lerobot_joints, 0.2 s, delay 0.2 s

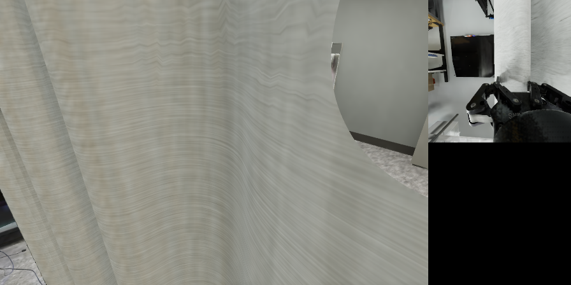R joints 48 -49 -64 -117 3 166 -46, 575 -337 686, 98 8 -20, -8 100 1, 65. Camera 404 704 728, -42 -83 -38, -89 45 0
{"j1.pos": 48.0, "j2.pos": -48.5, "j3.pos": -64.1, "j4.pos": -117.1, "j5.pos": 3.1, "j6.pos": 165.9, "j7.pos": -45.9, "grip.pos": 74}

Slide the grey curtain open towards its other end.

{"j1.pos": 47.6, "j2.pos": -47.8, "j3.pos": -63.9, "j4.pos": -117.3, "j5.pos": 3.5, "j6.pos": 166.0, "j7.pos": -45.6, "grip.pos": 5}
